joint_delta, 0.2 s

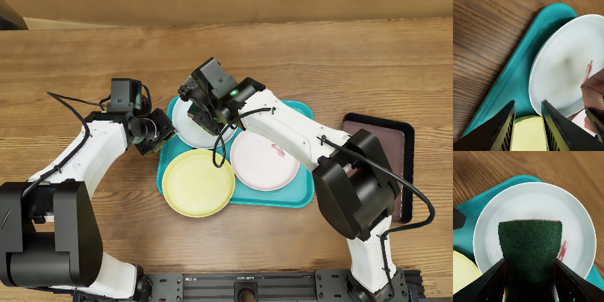R joints 39 125 98 -37 -3 -15, 410 89 84, 32 33 -89, 81 -59 7, 46. L joints -1 100 59 -29 18 -38, 367 190 65, 30 -32 -90, 48 -76 43, 26. Camera 67 37 788, 33 1 -95, -2 -100 -2

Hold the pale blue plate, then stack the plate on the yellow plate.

R500500500500500500494 L489515498519499497501
